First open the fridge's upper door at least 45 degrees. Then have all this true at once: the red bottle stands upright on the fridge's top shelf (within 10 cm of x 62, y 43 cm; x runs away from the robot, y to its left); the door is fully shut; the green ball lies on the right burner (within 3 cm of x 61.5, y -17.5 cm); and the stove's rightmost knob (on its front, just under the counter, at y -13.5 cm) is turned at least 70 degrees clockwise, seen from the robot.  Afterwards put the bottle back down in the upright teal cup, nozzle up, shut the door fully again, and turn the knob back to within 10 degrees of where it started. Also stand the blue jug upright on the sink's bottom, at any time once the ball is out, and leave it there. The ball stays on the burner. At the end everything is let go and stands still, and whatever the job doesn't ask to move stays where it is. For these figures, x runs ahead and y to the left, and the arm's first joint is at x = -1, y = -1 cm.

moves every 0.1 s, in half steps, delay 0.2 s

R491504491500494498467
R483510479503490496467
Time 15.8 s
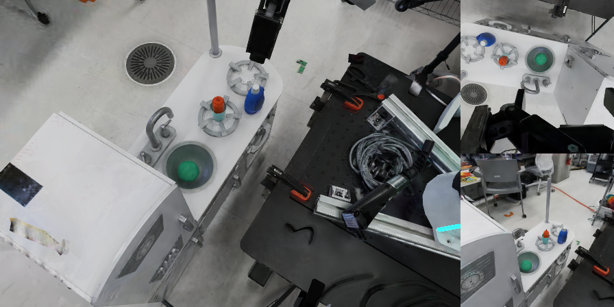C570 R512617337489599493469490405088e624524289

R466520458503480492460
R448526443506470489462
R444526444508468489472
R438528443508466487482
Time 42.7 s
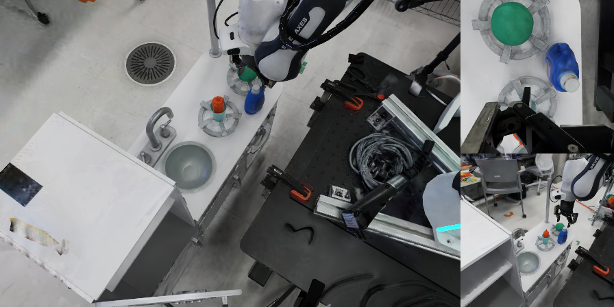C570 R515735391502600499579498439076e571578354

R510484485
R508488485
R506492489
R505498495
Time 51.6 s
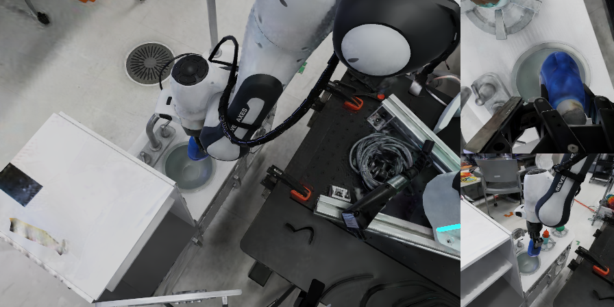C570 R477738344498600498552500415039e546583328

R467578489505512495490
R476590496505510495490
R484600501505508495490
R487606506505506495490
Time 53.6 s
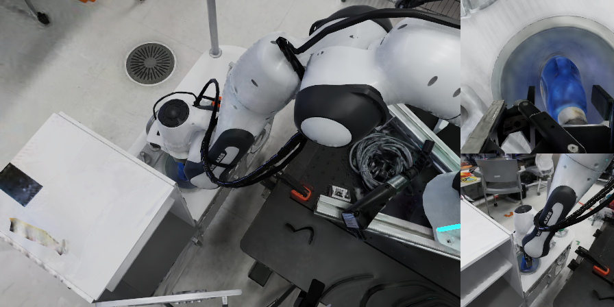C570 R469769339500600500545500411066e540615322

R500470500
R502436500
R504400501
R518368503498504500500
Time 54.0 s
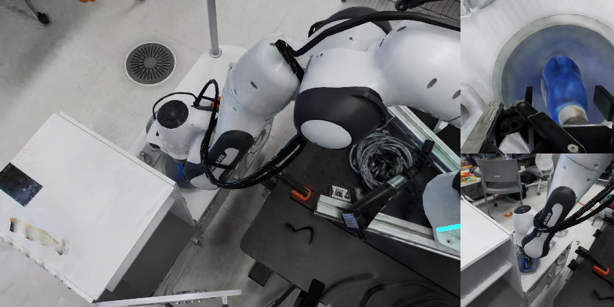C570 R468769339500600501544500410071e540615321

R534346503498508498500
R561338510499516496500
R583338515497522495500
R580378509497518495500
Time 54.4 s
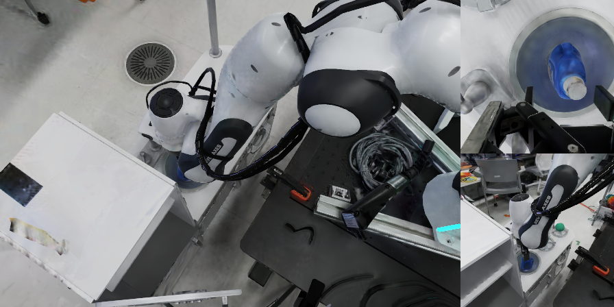C570 R465755341498600502542502409071e540603321

R588382508496520497500
R590382508496524499500
R591376511496526499500
R589368514496526501500
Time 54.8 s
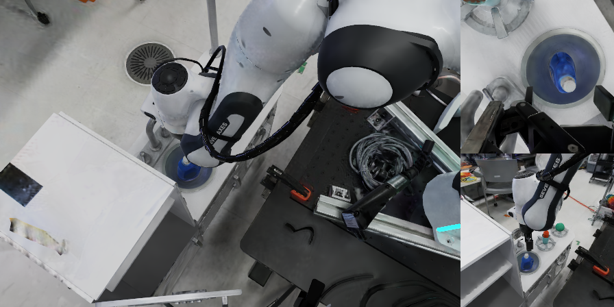C570 R472738345500600502532502405071e543585322

R575384510498522502500
R566404503498516502500
R552436492498508502500
R541460486
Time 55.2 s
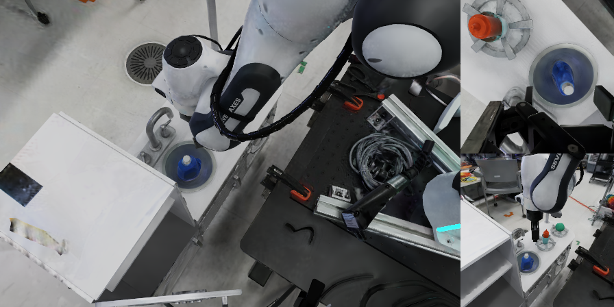C570 R480724349501600502519501402071e548571323

R531476487
R524482488
R520482491
R515482492
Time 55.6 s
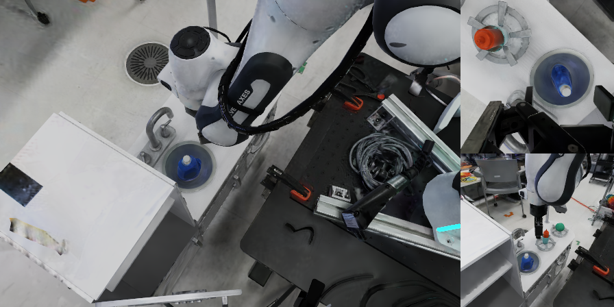C570 R483720349501600501516501401071e551566322

R509486493
R505492495
R501498496
hold
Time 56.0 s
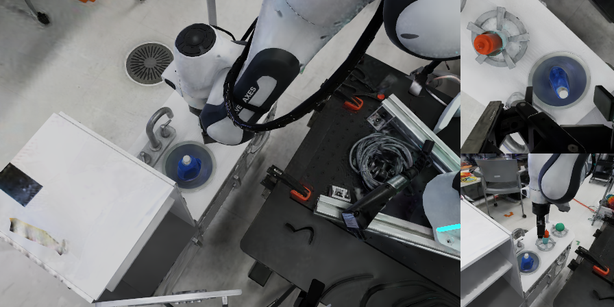C570 R485718348501600501515501401071e553563322

R496504501
R496504501
R495504503
R497504504
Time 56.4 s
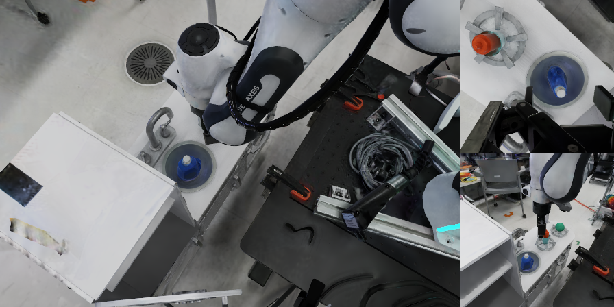C570 R486717348500600500516500401071e553562322

R497504504
R497504504
R495504503
R496504501
R499506504498504500500e497506504
R506512511496512497500e498510510
R519522519493528495500e499516518
R534532528487546492500e499522528
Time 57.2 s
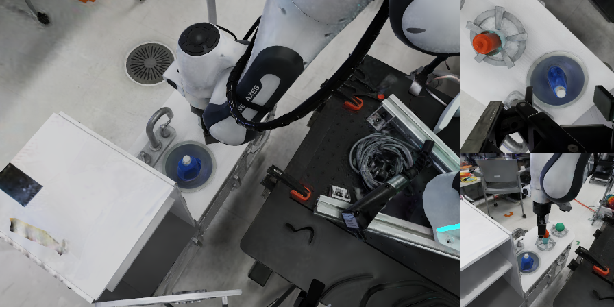C570 R486717348500600500516500401071e554563323

R548544532480562487500e500530536
R560552532474578484500e501538545
R564556529469590481500e504544553
R566560521463602480500e509548560
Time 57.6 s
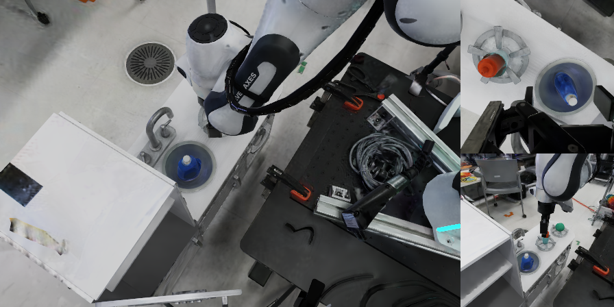C570 R490720352501600496500496400071e554564325

R563560512457610479500e514554565
R554558505451618478500e517558570
R543554499445622479500e523562573
R525548494440626482500e529566573
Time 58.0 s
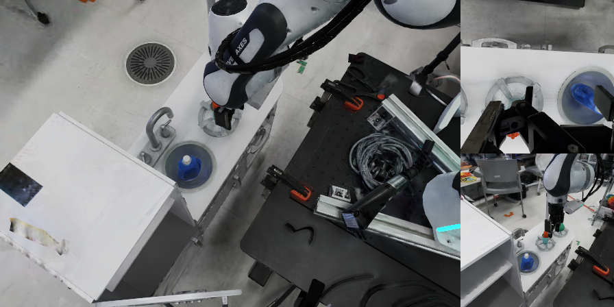C570 R503729358504597476447482417071e556570335

R507540495438626484500e533568574
R490532498433626487500e539568571
R472522508431624491500e543568570
R460512520430622495500e546568566
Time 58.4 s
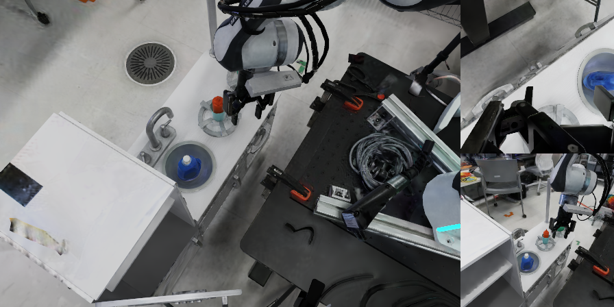C570 R510735359488587453409472471071e561578346

R450504534429616499500e549568561
R443496550431610503500e550566557
R443490564434602508500e549564550
R446486572437594512500e548560544
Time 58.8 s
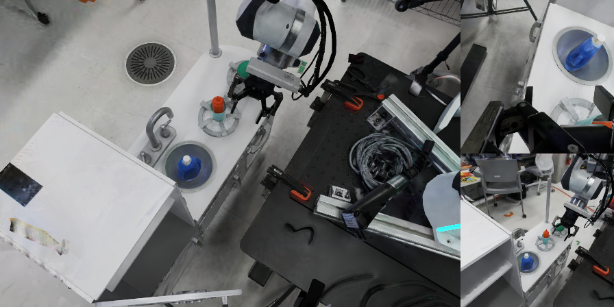C570 R508737363457571444410475537071e569586355

R451484577443582513500e543556537
R459484577449572514500e538550530
R465484569455560515500e531544523
R471486556464546512500e523538518
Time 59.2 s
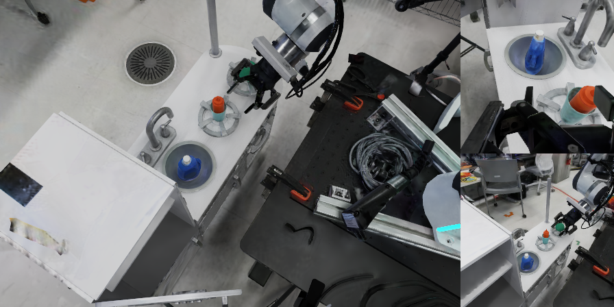C570 R503735375429553454439487578071e576592362

R476490537472532510500e515530510
R479494519481520507500e505522505
R481496507487510506500
R482498499489506504500
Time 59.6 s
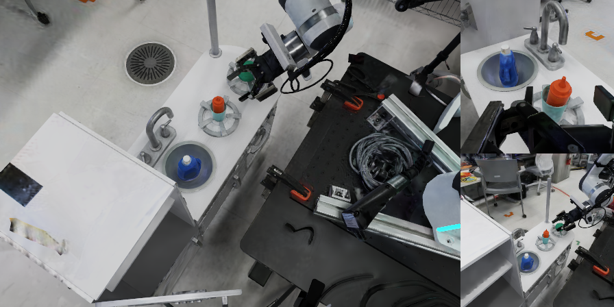C570 R501734383418544464458496591071e581596365

R484498497489504502500
R486498498491504503500
R488498496491504503500
R490500496493504503500
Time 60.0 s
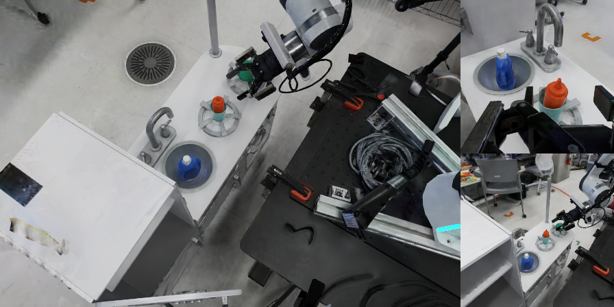C570 R500733384416542465460497592071e581597365

R494502497
R496504497
hold
hold
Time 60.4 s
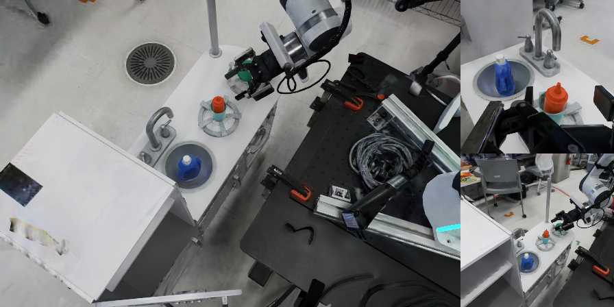C570 R499733384415540465462499593071e581598365

hold
hold
hold
hold
hold
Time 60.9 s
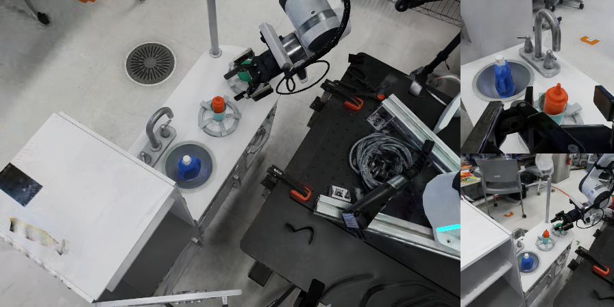C570 R498733384415539465462500593071e581599365

hold
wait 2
R496508497497502506492
R490518496494504513492
R481540493490506523494
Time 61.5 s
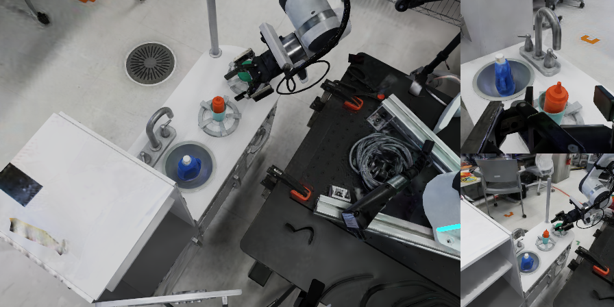C570 R498734384415540465462500593070e580599365

R475560492489508533500
R471570493488510537500
R466574497490512537500
R456564499495512530500
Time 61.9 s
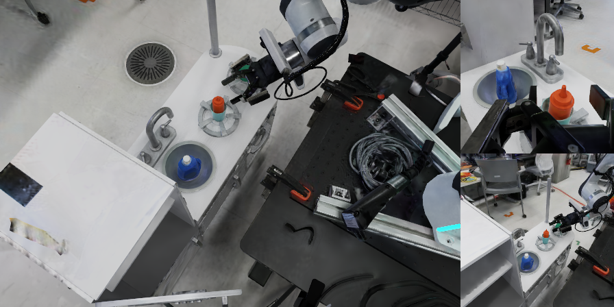C570 R496737381412531464463502593062e581607365

R447550502499510520500
R456530509502508512500
R469512513505506509500
R483504518505504507460
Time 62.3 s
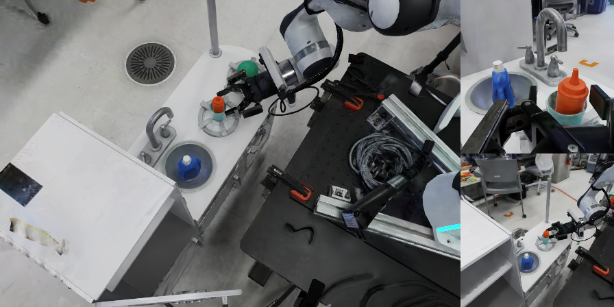C570 R491746378408519466466503594062e582623364

R490500515503504505460
R492502511503504505460
R495502505502502502460
R497504504502502502461
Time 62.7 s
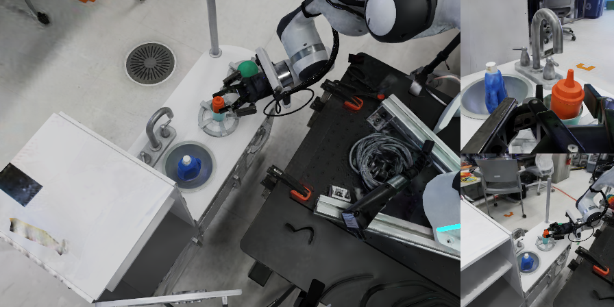C570 R489747379407517467467501594049e582626363

R499504504502502502467
R501504504502502502467
R504504503502502500467
R504504503
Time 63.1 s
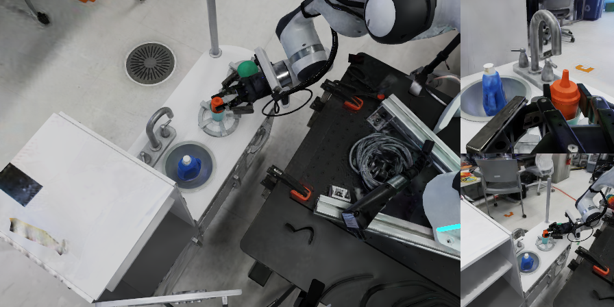C570 R488747379407516467467500594033e582627363

R504504501
R504500501
R504496499
R507484497
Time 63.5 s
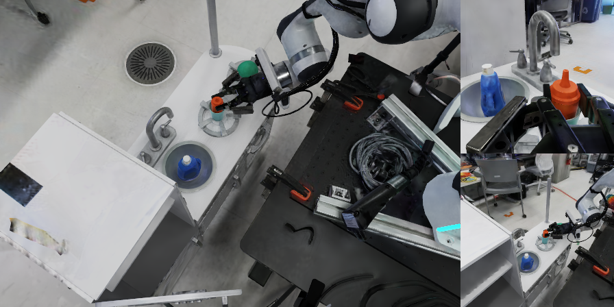C570 R488747380406516468468500595033e583627363

R507474495e489460506
R509458491e489444508
R510444489
R510430487
R510422487
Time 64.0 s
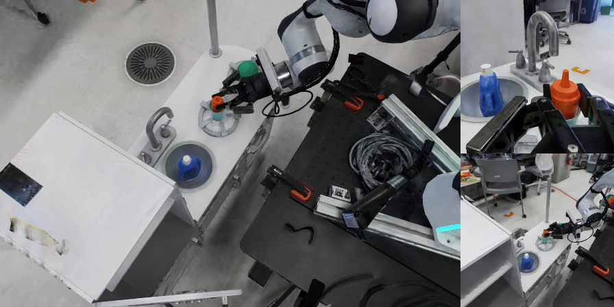C570 R488746380406515469469499595033e583626364

R510416489
R512416490
R511418492
R511422492
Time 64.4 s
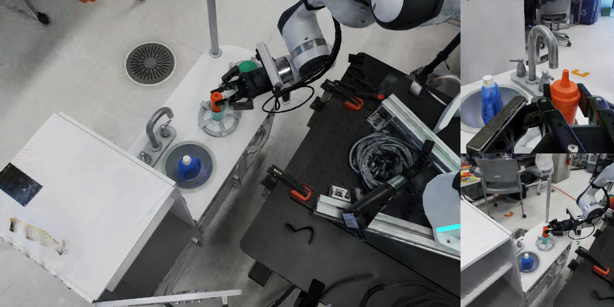C570 R487739380406515469468498595033e583619365

R509434491
R510444489
R510458489
R510468489
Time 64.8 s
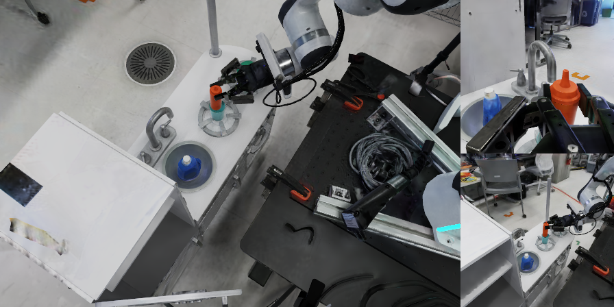C570 R487731380406515468468498595033e583612366

R510474489
R509478491
R509478491
R509480493
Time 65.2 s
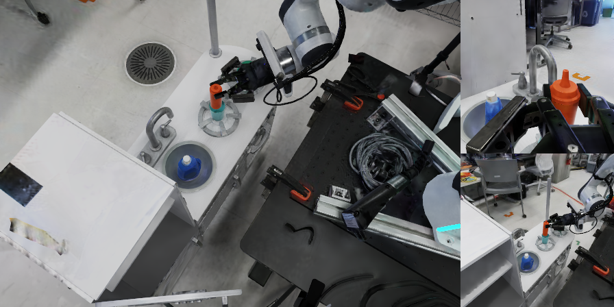C570 R487729380406515468468499595033e583609366

R507486493
R505492493
R501500492
R499506494
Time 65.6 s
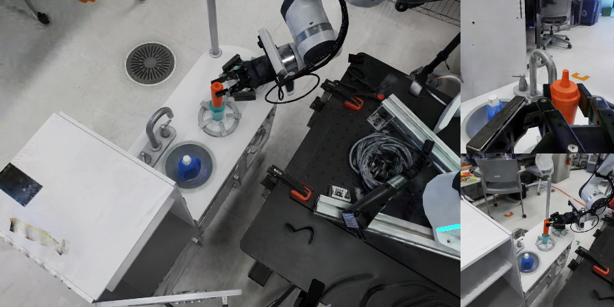C570 R488726380406516469468499595033e583606366

R497508495
R496508499
R496508501
R496508501
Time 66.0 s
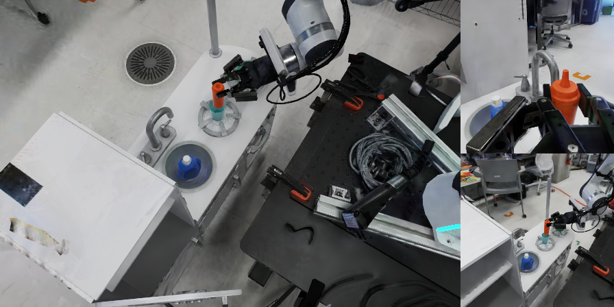C570 R489726379407516468468500595033e583604366

R495506503
R495506503
R495504505
R497504506
